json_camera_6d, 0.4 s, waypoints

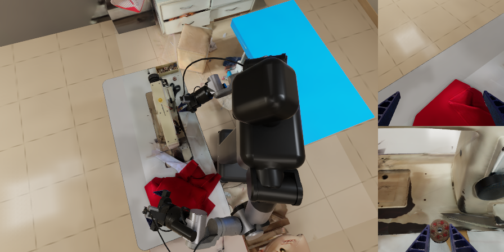R -60 -104 1151, -78 39 49, -30 -92 26, 25. L -181 366 854, -77 -7 64, 31 -91 28, 103. Camera 1123, 0 -27 -96
{"right": {"position": [-0.060, -0.104, 1.151], "rotation": [-0.548, -0.057, -0.835, -0.300, -0.918, 0.259], "gripper": 0.025}, "left": {"position": [-0.181, 0.366, 0.854], "rotation": [-0.562, -0.411, -0.718, 0.309, -0.909, 0.278], "gripper": 0.103}}

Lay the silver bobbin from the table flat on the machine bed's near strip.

{"right": {"position": [-0.068, -0.083, 1.151], "rotation": [-0.540, -0.038, -0.841, -0.337, -0.906, 0.257], "gripper": 0.000}, "left": {"position": [-0.181, 0.366, 0.854], "rotation": [-0.562, -0.411, -0.718, 0.309, -0.909, 0.278], "gripper": 0.103}}
